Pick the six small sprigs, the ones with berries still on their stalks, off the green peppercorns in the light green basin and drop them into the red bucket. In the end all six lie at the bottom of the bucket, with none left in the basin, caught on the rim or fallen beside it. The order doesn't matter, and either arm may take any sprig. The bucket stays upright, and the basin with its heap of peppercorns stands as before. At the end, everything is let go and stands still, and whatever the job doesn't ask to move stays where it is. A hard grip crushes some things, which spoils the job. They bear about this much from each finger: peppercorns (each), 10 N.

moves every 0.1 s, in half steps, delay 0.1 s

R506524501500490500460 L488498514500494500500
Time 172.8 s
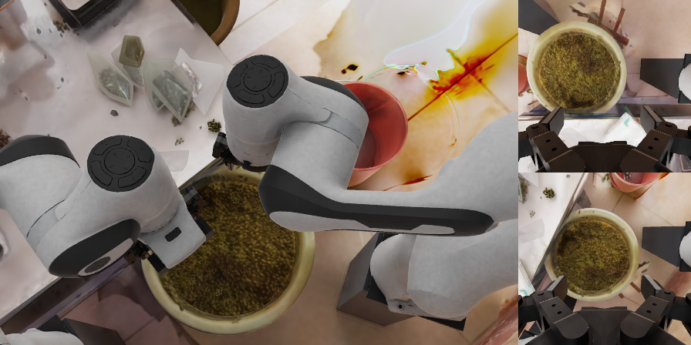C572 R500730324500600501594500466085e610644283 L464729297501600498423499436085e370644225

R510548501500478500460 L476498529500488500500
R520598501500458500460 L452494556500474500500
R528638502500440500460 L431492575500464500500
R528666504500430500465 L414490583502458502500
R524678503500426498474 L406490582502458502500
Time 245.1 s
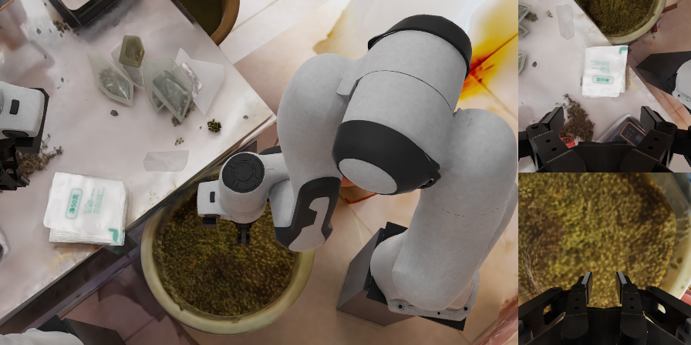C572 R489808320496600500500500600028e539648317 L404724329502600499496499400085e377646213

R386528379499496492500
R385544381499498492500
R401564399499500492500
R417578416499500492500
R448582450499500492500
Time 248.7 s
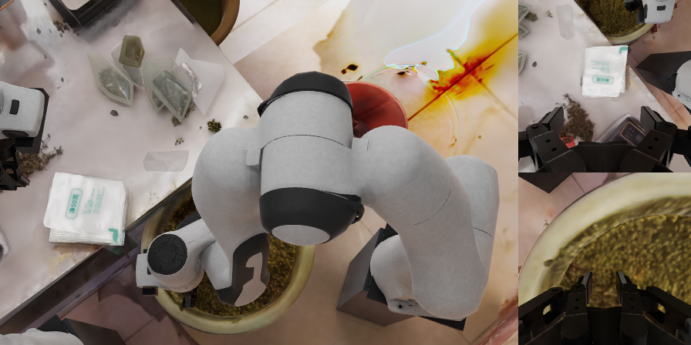C572 R463824293501600500496500600028e515665308 L404724329502600499496499400085e377646213

R500498500500500500488
R500498500500500500491
R504504499
R504490499
R504478499
R504456499
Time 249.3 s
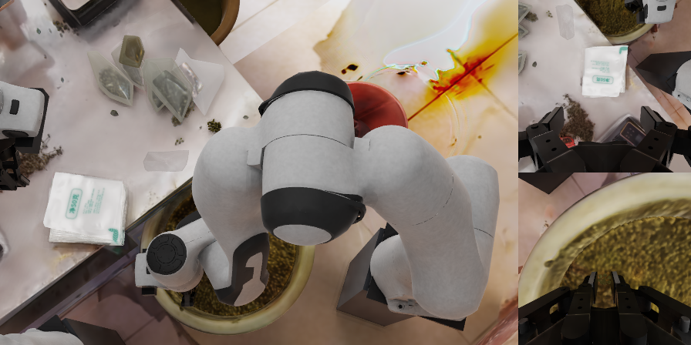C572 R462823293501600501496499600017e515664308 L404724329502600499496499400085e377646213

R502434500499500504500
R504440503
R509452505
R516470504
R516482500
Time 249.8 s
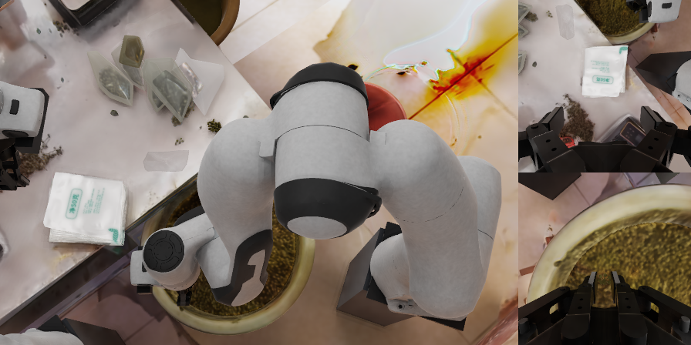C572 R461817293499600500497500600017e519660309 L404724329502600499496499400085e377646213

R514486500
R512488500
R510486501
R506488501
R502492500
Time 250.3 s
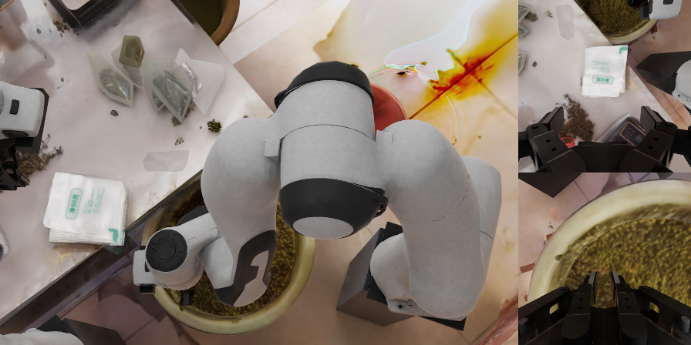C572 R462816293499600500496500600017e520659309 L404724329502600499496499400085e377646213

hold
hold
hold
hold
hold
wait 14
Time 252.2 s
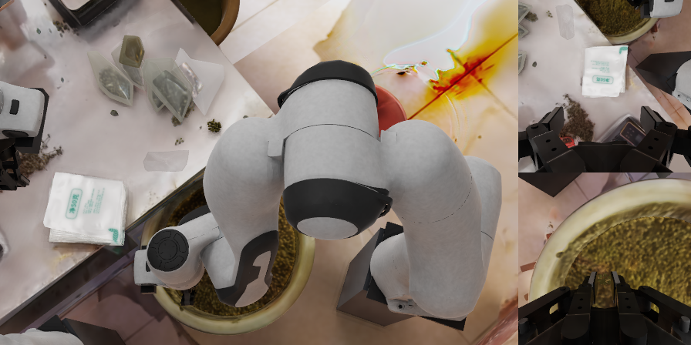C572 R463815293499600500496500600017e521658309 L404724329502600499496499400085e377646213

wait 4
R521486521
R541472540
R578462575
R609452604
R631450621
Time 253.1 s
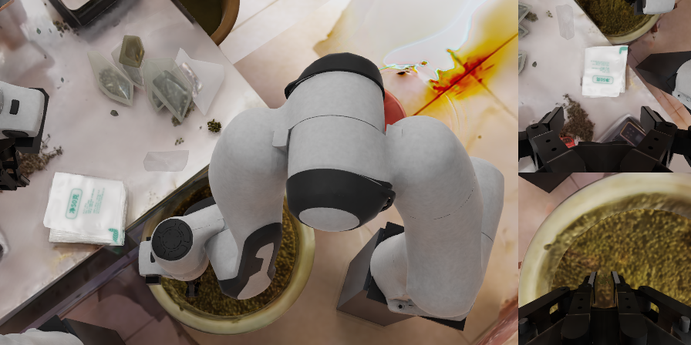C572 R467814299501600500496500600017e524656312 L404724329502600499496499400085e377646213

R640452624
R645458621
R643464619
R641472617
R637478616501498506500
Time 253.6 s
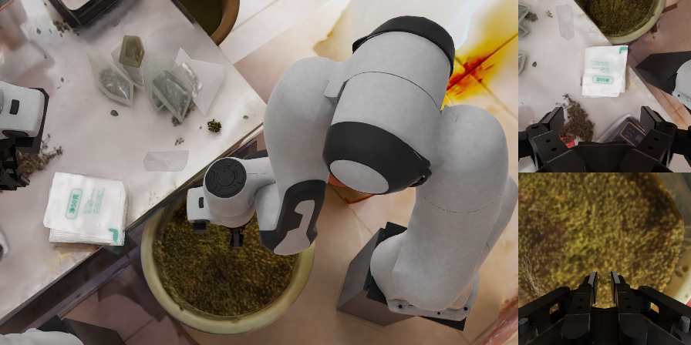C572 R491810324502600500497500600017e538649320 L404724329502600499496499400085e377646213

R636486614501498506500
R632492613501498506500
R630500611501498506500
R626506608501498506500
R623514606499498506500
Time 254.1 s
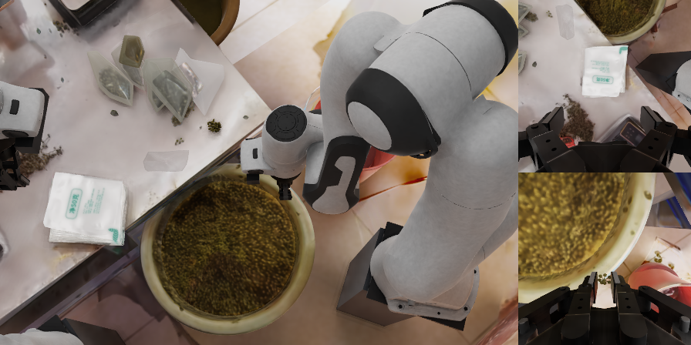C572 R516810348502600500497500600017e550647329 L404724329502600499496499400085e377646213

R619526603499498506500
R615540605499496506500
R610552608499496506500
R604568607499496506500
R600580607499496506500
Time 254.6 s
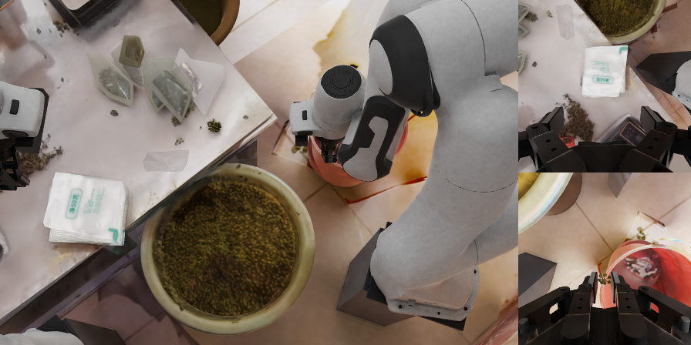C572 R541815370502600500497500600017e561652341 L404724329502600499496499400085e377646213

R593600602499496506500
R588616597499496506500
R564624576499496506500
R545626557501496506500
R519608535501496506500
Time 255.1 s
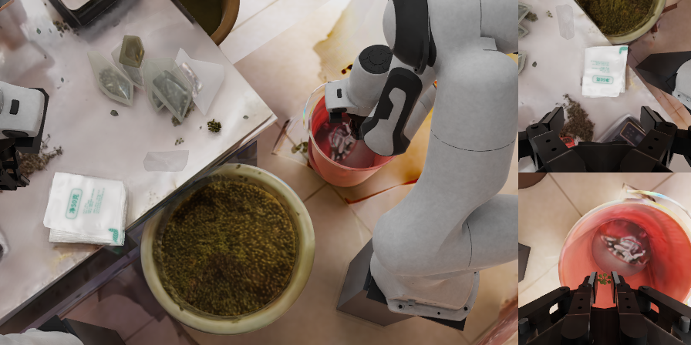C572 R560831388501600499498501600017e569666359 L404724329502600499496499400085e377646213

R503590521501496504500
R494556513
R492528511
R493508509
R495496509
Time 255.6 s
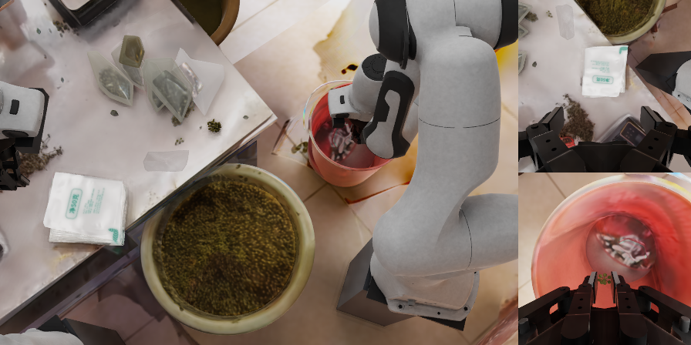C572 R562845391500600498496502600017e568681368 L404724329502600499496499400085e377646213

R495494505
R498496500
R498496498
R501498496
R501498496
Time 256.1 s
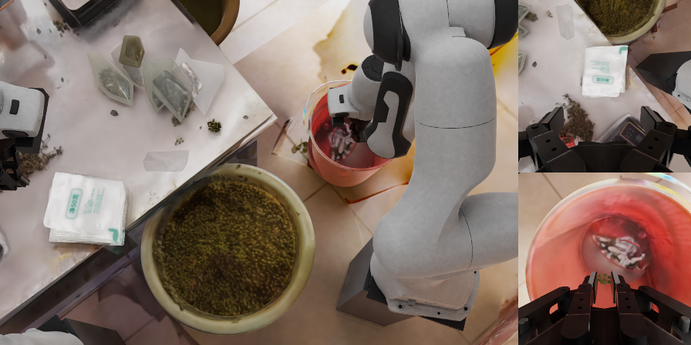C572 R561845392499600500496500600017e566681368 L404724329502600499496499400085e377646213

hold
hold
hold
hold
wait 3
R498494498500500500512
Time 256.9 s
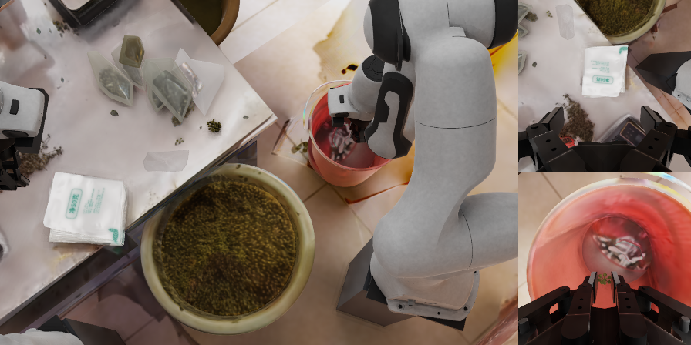C572 R561845392499600500496500600017e566681368 L404724329502600499496499400085e377646213

R498490500500500500512
R500464500500500500509
R500438500
R500400500
R504372499
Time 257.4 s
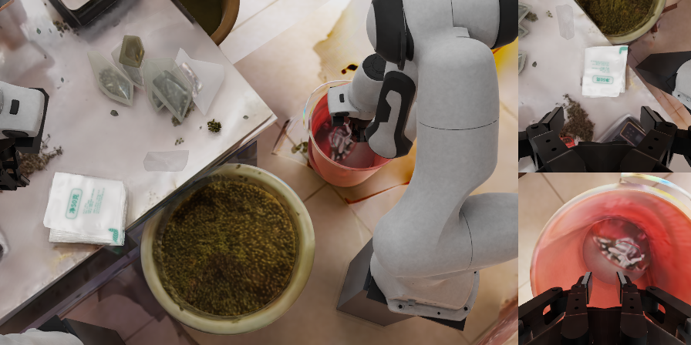C572 R560842392498600500496500600028e568678366 L404724329502600499496499400085e377646213

R510372499
R517384496
R519420491499494496500
R516454484497494495500
R510480483496496497500
